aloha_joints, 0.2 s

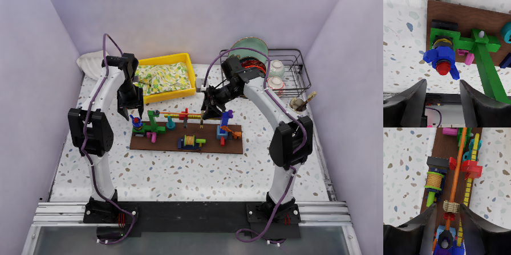R joints 22 110 101 -63 -52 -66, 337 -41 190, -13 80 -59, 99 13 -3, 32. L joints -9 119 113 -85 0 -17, 354 235 141, -2 -1 -100, 13 -99 1, 47. Camera -159 8 966, 49 -1 -87, 0 -100 1
[-0.163, 2.074, 1.965, -1.475, 0.006, -0.294, 0.55, 0.388, 1.928, 1.771, -1.107, -0.907, -1.150, 0.37]

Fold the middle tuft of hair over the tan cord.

[-0.163, 2.074, 1.965, -1.475, 0.006, -0.294, 0.55, 0.307, 1.916, 1.906, -1.320, -0.907, -1.193, 0.37]
